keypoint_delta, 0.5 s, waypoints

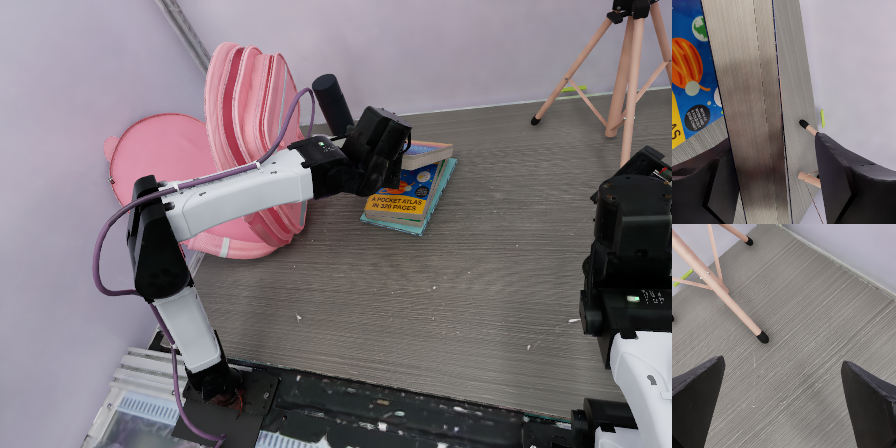R 274 511 345, 73 23 65, 57 33 -76, 86. L -65 520 574, 1 52 86, 33 -81 49, 48. Camera 702, -26 74 62, 94 33 0

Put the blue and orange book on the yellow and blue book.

R500500500 L491548487517480514478527481
